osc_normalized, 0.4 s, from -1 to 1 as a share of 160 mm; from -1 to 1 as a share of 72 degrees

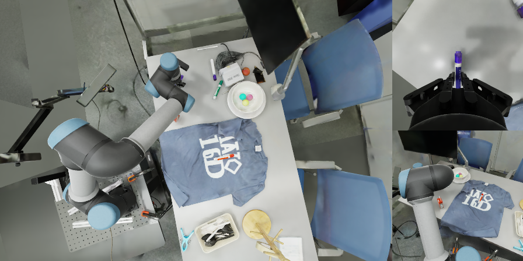R 501 522 48, -1 -1 -100, 60 -80 0, 17. Camera 492 162 1084, 2 6 -100, 94 -35 0

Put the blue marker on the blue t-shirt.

[0.001, 0.000, -0.009, 0.000, 0.000, 0.000, 1.00]
